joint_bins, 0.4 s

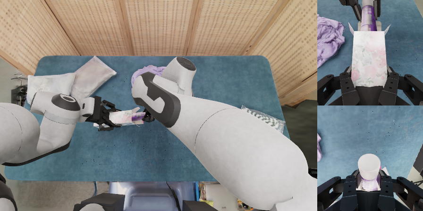R joints 23 16 3 -124 38 130 44, 451 63 148, -26 41 -87, -96 -5 26, 27. L joints -2 9 11 -145 -66 127 102, 434 187 111, 8 -70 -71, -99 -11 0, 53. Camera 225 -13 873, 36 3 -93, 8 -100 0

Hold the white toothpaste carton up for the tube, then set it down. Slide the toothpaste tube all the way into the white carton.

133 128 134 123 134 147 123 0 128 128 128 128 128 128 128 40
